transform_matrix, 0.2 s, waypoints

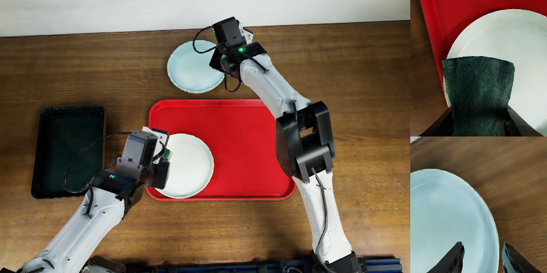R 582 -49 73, 53 6 -84, -33 -90 -28, 30. L 275 146 98, 46 -15 -87, -29 -96 1, 36. Camera 21 21 916, 37 0 -93, -4 -100 -2
right matrix: 0.780 -0.329 0.533 0.582 -0.425 -0.903 0.064 -0.049 0.460 -0.276 -0.844 0.073; gripper: 0.030
left matrix: 0.837 -0.290 0.465 0.275 -0.248 -0.957 -0.152 0.146 0.489 0.012 -0.872 0.098; gripper: 0.036

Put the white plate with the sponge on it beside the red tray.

right matrix: 0.798 -0.292 0.528 0.555 -0.396 -0.914 0.094 -0.046 0.455 -0.283 -0.844 0.105
left gripper: 0.000
